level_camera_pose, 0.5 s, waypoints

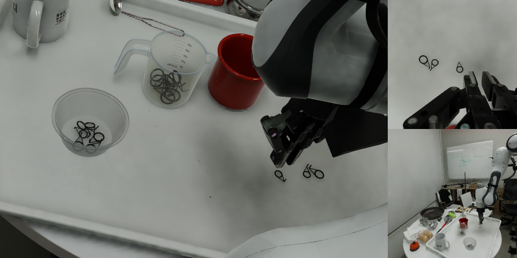R 297 636 495, 1 100 -3, -91 0 -42, 15. Camera 705, 21 76 61, 97 -26 0
R574659374501600497409500458015

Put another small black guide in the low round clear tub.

R581661374500600500410500456015
